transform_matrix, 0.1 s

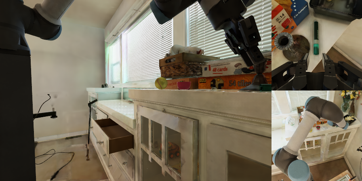R 460 -695 86, 19 -38 -91, -90 -44 -1, 30. Camera 23 -746 21, 67 74 -3, 74 -67 -2
matrix: 0.393 -0.900 0.188 0.460 -0.817 -0.435 -0.378 -0.695 0.422 -0.005 -0.907 0.086; gripper: 0.030

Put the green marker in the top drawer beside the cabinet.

matrix: 0.391 -0.901 0.190 0.462 -0.817 -0.435 -0.378 -0.702 0.423 -0.008 -0.906 0.086
